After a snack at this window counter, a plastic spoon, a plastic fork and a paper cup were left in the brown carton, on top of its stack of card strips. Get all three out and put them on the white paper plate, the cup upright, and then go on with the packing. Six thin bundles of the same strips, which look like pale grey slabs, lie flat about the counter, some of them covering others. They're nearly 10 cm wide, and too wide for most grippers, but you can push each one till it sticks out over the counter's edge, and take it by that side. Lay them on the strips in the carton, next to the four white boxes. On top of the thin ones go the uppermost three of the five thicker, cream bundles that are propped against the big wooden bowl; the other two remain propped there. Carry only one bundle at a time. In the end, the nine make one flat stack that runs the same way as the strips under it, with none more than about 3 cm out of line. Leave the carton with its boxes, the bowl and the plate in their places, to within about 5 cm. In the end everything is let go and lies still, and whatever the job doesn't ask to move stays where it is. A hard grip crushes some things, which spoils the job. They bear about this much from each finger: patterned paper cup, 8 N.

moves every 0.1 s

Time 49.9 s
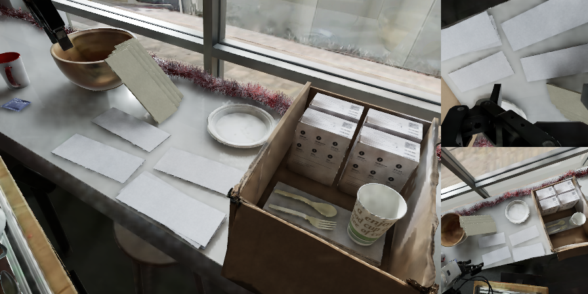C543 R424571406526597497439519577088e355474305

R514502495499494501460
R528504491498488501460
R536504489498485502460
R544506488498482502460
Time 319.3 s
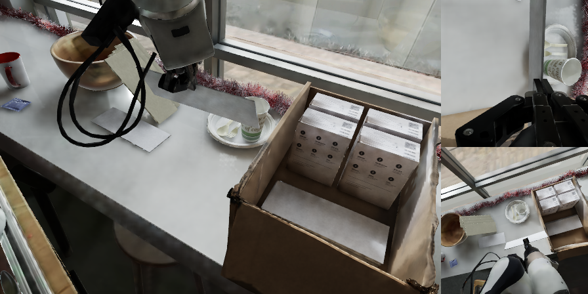C543 R494572376507588547541455579004e384463332

R540502492496500508496
R544508490496499508496
R549509488496499508496
R543509490496499507496
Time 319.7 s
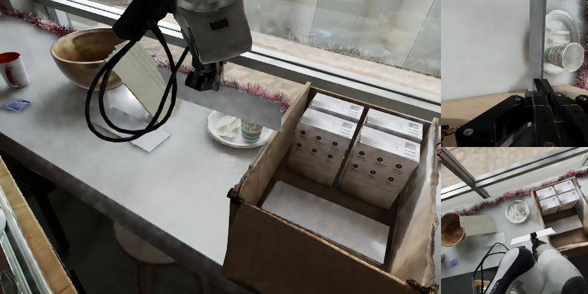C543 R505572373505590544543458580004e394464332

R545510489497499507496
R546510488497499507496
R550510486496499507496
R542510488497499507496
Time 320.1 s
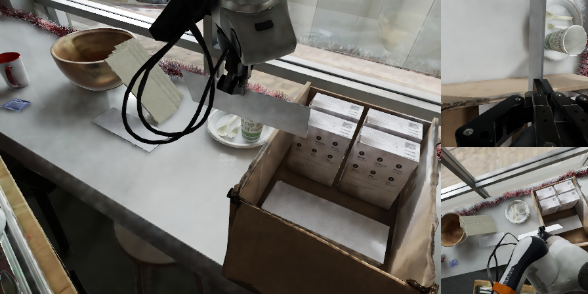C543 R517572370504591542544461581004e405465333

R544511487497499507496
R546512486497499507496
R550512484496499507496
R543512486497499507496
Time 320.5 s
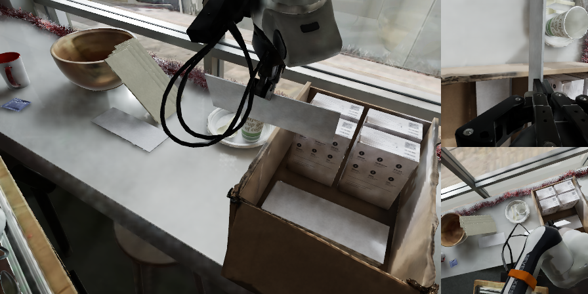C543 R529572368503592539545464582004e415468332

R544513485497500507496
R546513484497500507496
R550513482496500507496
R543513484497499507496
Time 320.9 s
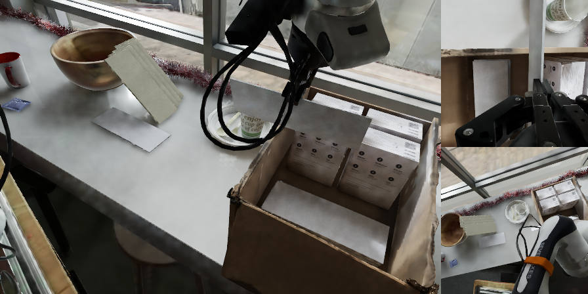C543 R541573365502593537546466582004e426473332

R544514484497499507496
R546515483497500507496
R549515481496500507496
R543516483496500507496
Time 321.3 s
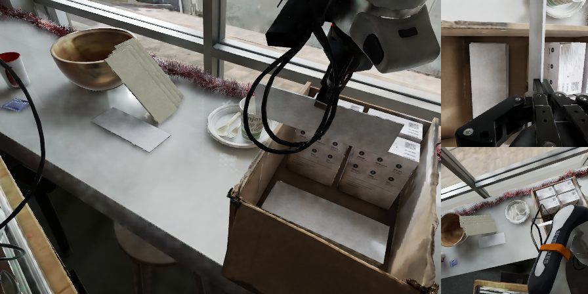C543 R552573362501594535546469583004e435479332

R540517484496500507496
R535517485497500506496
R531516485497500506496
R527515486497500506496
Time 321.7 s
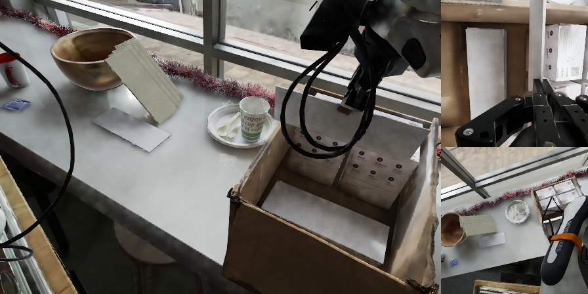C543 R561574360499594534547470583004e444486332

R523515486497500506496
R519515487497500505496
R516516487497500505496
R514516488497500505496
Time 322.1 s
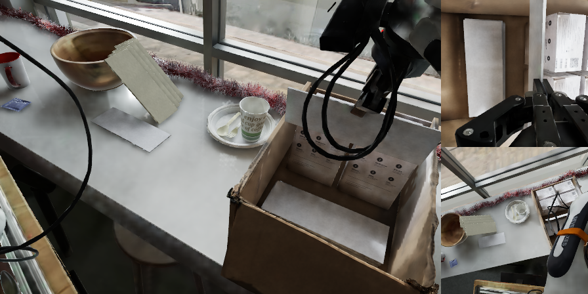C543 R566574359499594533547471583004e448490332

R513515488497500506496
R512515487497500505496
R510516488497500505496
R507516488497500505496
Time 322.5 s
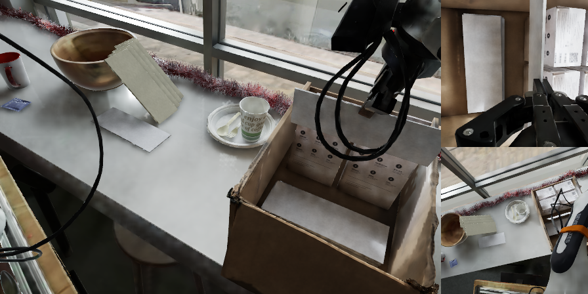C543 R569574358499594533547472584004e451493332

R504516489497500505496
R502515489497500505496
R501515490498500505496
R500515490498500505496
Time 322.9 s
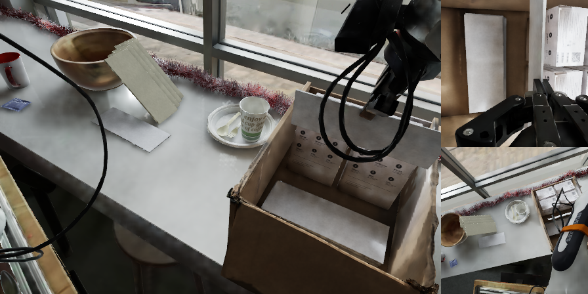C543 R569575357497595532547474584004e452495331

R502513491498500504496
R503508494
R504502497
R502498499
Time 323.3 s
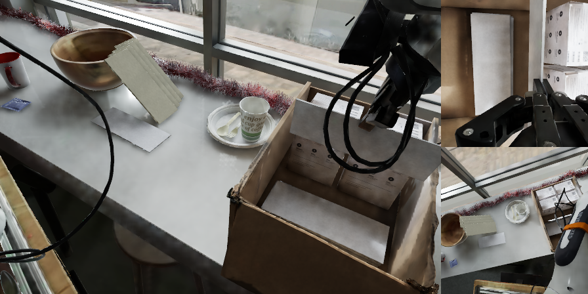C543 R570579355494595530548476584004e455498331

R501496500
R499496500
R498498501
R498500501
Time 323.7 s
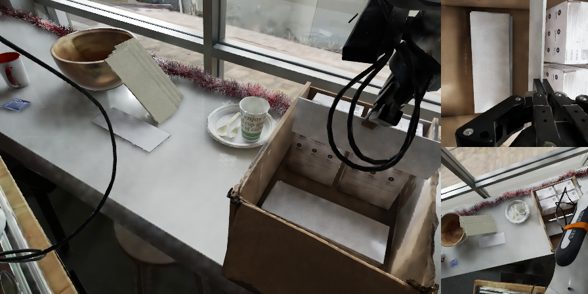C543 R570578355494595530548476584004e455499331

R497500501
R497500501
R497500501
R497500501
R497500501
R498500500
R498500500
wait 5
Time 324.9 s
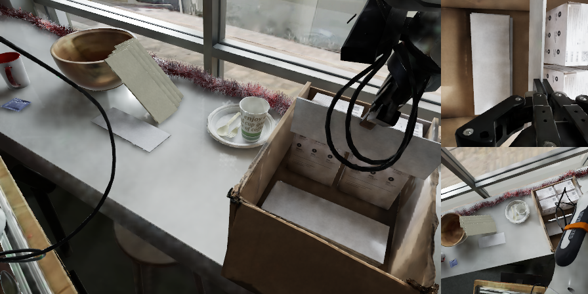C543 R570578356494595530548476584004e455498331

hold
hold
hold
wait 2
R501516500
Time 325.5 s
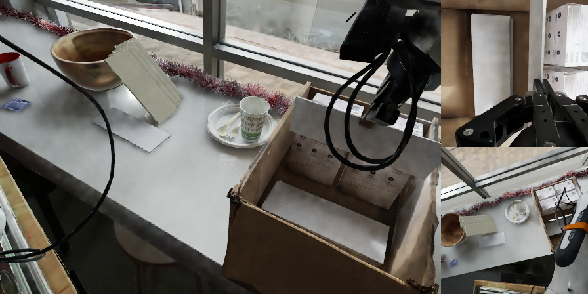C543 R569578355494595530548476584004e454498331

R500531500
R500544500500501499496
R501539501
R503542502
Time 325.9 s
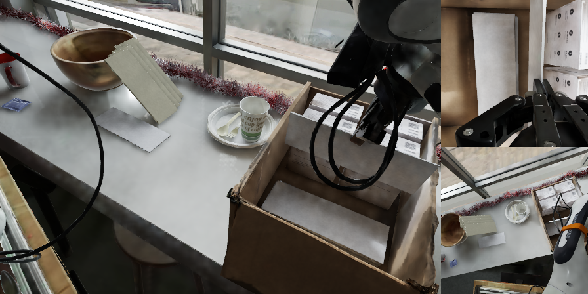C543 R568588355494595530550477584004e455498331

R504543503
R505548504501498497496
R505540504501498497496
R506539505501499498496
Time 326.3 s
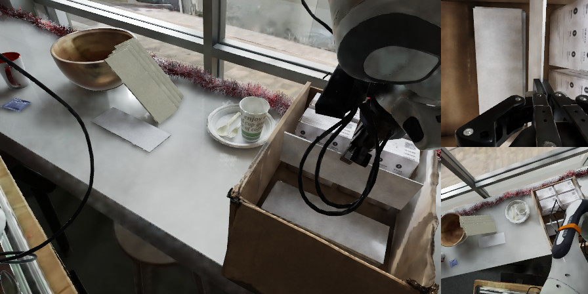C543 R567600355494596529550478584004e456501331

R506534505
R507532504502499498496
R508528504502499498496
R508525503502499498496
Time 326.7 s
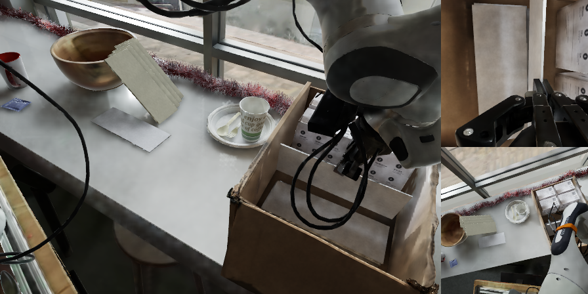C543 R567608355494596529550478584004e458503332

R508521503501499498496
R508518503501499498496
R508517503501499498496
R508515503501499498496
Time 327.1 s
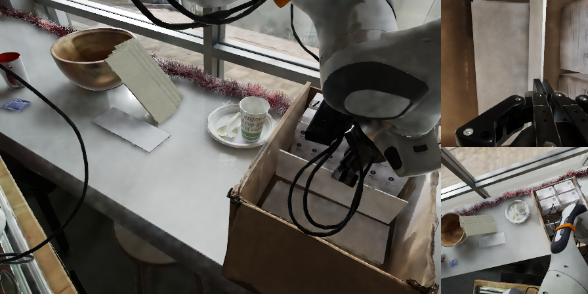C543 R567612355494596529550478584004e459505332

R508515503501499498496
R508515502502499498496
R508515502502498498496
R508512502501498498496
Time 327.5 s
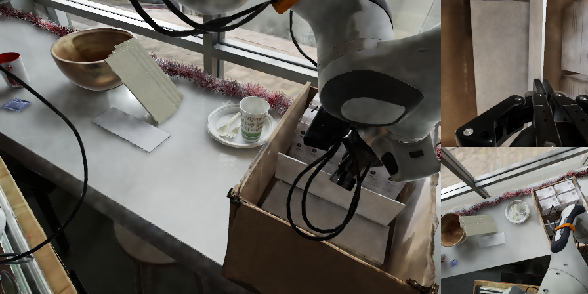C543 R567614355494595529550477584004e459506332

R508510502
R508507502
R509506502
R508506502
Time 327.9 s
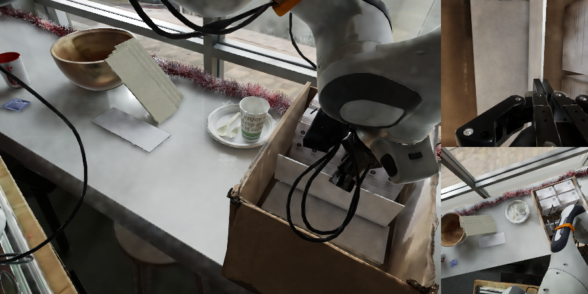C543 R567615355494595529549477584004e459506332

R508506502
R508506501
R507505501
R506503500
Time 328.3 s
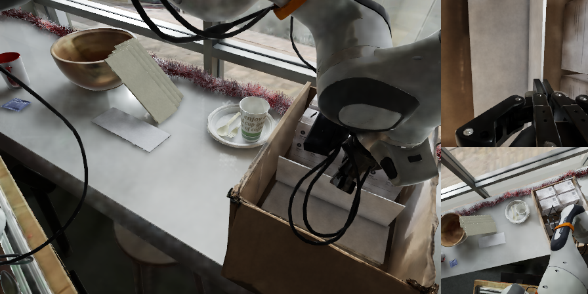C543 R568616356495595530548476584004e460507333

R505501500
R503499500
hold
hold
